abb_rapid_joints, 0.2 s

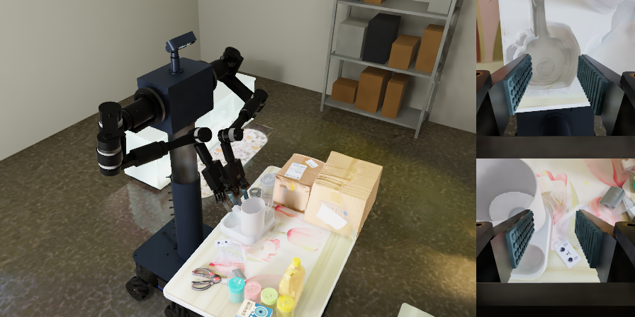R joints -10 47 -117 52 77 73, 422 -177 214, 50 5 -87, 10 -100 0, 41. L joints 27 93 -76 135 -82 98, 359 8 86, 33 0 -94, -1 -100 0, 45. Camera 1215 -1298 1400, -46 68 -56, 83 56 0
T_ROB_R: MoveAbsJ [-10.1,46.8,-116.8,52.1,77.0,72.5], vmax, fine, tool0;
T_ROB_R: g_MoveTo 40.6;
T_ROB_L: MoveAbsJ [26.6,92.9,-76.3,135.3,-82.1,98.3], vmax, fine, tool0;
T_ROB_L: g_MoveTo 45.2;

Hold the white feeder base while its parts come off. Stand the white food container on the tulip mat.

T_ROB_R: g_MoveTo 42.4;
T_ROB_L: MoveAbsJ [26.9,94.7,-75.4,136.7,-82.1,98.9], vmax, fine, tool0;
